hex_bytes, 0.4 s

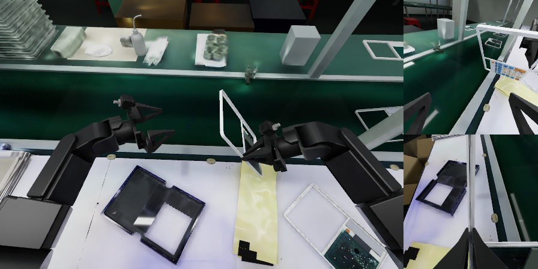R 126 459 196, -83 56 -3, 5 13 99, 5. L -107 435 297, 88 19 43, 46 -18 -87, 99. Base. Camera 651, 1 86 50, 100 -1 0

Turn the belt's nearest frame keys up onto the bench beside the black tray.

B0E4DE945885CAA857FFF8C49E88A94258E989603C800800800
